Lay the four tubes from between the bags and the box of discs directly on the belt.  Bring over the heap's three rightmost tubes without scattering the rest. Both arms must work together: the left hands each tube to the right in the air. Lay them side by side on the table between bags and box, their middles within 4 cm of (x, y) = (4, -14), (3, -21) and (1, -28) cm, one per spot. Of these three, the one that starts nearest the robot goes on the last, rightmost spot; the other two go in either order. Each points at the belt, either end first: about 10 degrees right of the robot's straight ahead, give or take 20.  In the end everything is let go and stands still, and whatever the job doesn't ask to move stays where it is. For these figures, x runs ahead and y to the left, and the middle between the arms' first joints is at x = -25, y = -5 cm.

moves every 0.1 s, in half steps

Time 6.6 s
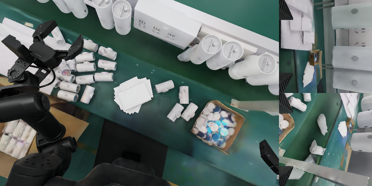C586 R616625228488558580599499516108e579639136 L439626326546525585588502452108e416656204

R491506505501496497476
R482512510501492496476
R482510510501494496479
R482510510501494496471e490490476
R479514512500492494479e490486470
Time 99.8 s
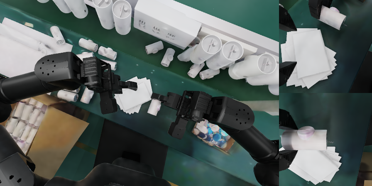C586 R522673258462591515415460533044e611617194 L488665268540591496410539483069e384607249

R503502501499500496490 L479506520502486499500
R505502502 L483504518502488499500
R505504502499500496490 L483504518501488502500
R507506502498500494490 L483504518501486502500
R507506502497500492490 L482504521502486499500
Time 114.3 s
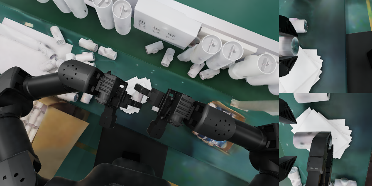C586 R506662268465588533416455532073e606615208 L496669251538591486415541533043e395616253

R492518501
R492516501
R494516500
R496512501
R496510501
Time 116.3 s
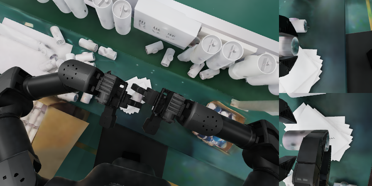C586 R502670270465588533416455532073e603619209 L496669251538591485415541533043e395617253

R498506501
R498506501
R497504499500500500460
R499504498498500501460
R500504500498500501460
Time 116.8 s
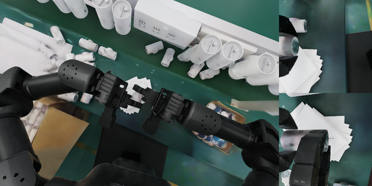C586 R502671270465588532416455532046e602619209 L496669251538591485415541533043e395617253

R501502502500500500460
R503500501500502500460
R502500499500502500460
R502502499500500500460 L500500500500500500514
hold
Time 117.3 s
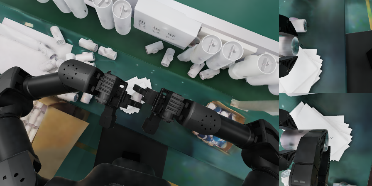C586 R501671270465588532417455532044e602619209 L496669251538591485415541534048e395617253

hold
L500500500500500500495
L500500500500500500492
L500500500500500500493
hold
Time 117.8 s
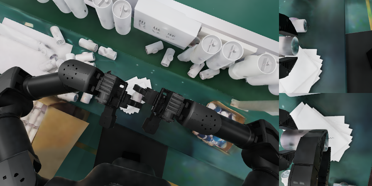C586 R502671270465588532417455532044e602619209 L496669251538591485415541534048e395616253

hold
hold
hold
L498498501500500500523
L498494501500500500523
L492486503500500500517
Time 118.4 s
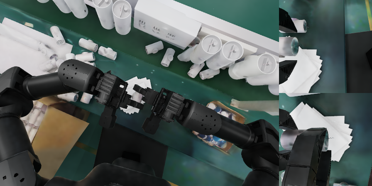C586 R502671270465588532417455532044e602619209 L496668250538591485415541533066e395616254

L487478505501500502506
L484474508
R502500499 L487476506
R508500497499500498490 L483482506503500503500
R515500495 L476486504504500505500
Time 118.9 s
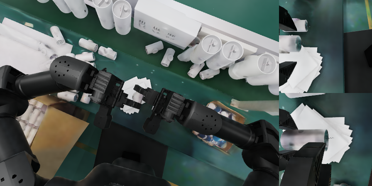C586 R503671269466588532416456532044e603619208 L492663251536592486414539534069e393613254

R518498496499500496490 L474486505502500506500
R518498498 L472484505503500508500
R518496496 L474484505504500507500
R514496497501500497490 L482490504
R518498496 L480498503502500506500
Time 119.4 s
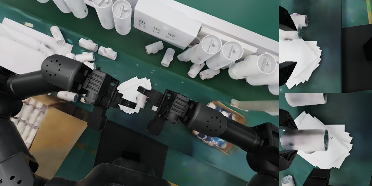C586 R507672268468589531415458533044e605617206 L486660252531594488412533534069e390610253

R523498494499500496490 L475502500503500509500
R530498494498500494490 L472504499505500509500
R528496495 L474504498503500509500
R528496495501500496490 L473506501503500509500
R530498494498502494490 L474506498503500509500
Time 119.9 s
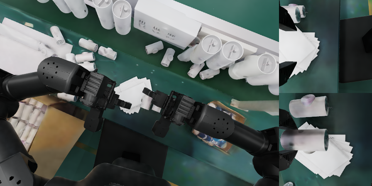C586 R514672266471591530414462533044e609615203 L480661252523597491410525535069e388608252

R530498494 L470506500504500511500e489478499
R523496499501500497490 L479504501503500508500e491478503
R522496497501500496490 L479504501504500507500
R525496493 L477506500503500509500
R530496494499500496490 L474506498503500509500
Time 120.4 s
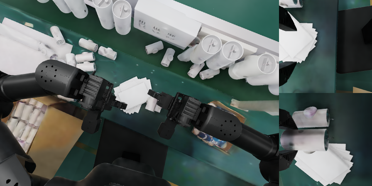C586 R520672264474592528413465534044e612612200 L474662252515599494408517536069e386605252

R530498496498500494490e509496484 L474506498503500509500
R528496497e507498485 L472508499503500509500
R527500493499500496490 L475508500503500509500e492480501
R529500492498500494490 L475508500505500509500e492476501
R529498492 L473506501505502509500
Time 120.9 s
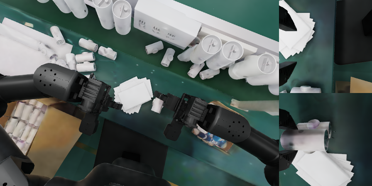C586 R527672262478594527411469534044e614610196 L467664253507600497407508536069e385602252

R520498497 L480504498502502506500
R520498497501502496490 L481504500503500508500
R523498494 L477506500503500509500
R529498492499500496490 L476508498503500509500
R529498492498500494490 L474508498503500509500e494480500
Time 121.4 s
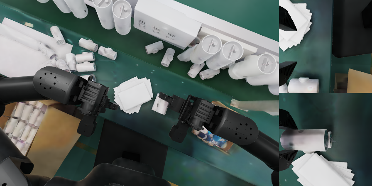C586 R534673260481595526411472535044e617607193 L462666252500600500407500537069e384602251

R530498494 L474508498503500509500e494478500
R528498495501500496490 L472506503505500509500
R530498496500500494490 L472506499503500509500
R530498494 L472506499503500509500
R520496497 L483506500503500508500
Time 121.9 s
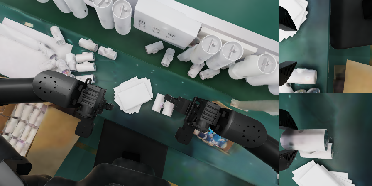C586 R541673258484596525410476535044e619604189 L456667253492600503407492536069e382599250

R518500498499500496490 L480506498503500508500
R516504497 L476508498503500509500e496482501
R523508499499500496490 L470508498504500511500e494480500
R524510496 L468506500504502511500
R522510497499502496490 L470508498504500511500
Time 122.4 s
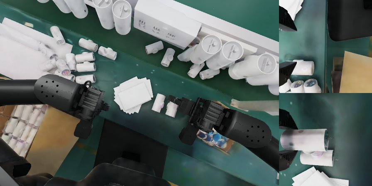C586 R545674257486596524409478535044e620602187 L449669253484598506408483536069e381597250

R523510494498502494490 L470508500504500511500
R523512494 L470508498503500509500
R515518495 L470508498503500509500e495486498
R508522497 L471508495504500511500e496484501
R503524497 L474506498503500509500
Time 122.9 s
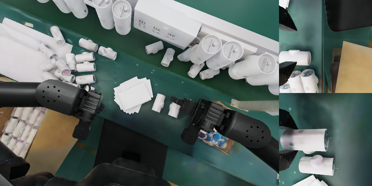C586 R549678256489596524409480536044e621601186 L442671253475596510410473535069e380595249

R502522499499500498490e494518500 L478506497503502508500
R500520500e494518500 L478506499503500508500
R498516501 L480506498503500508500
R500514500 L482506498502500506500e499486503
R500510500 L486504496501500504500e501482504
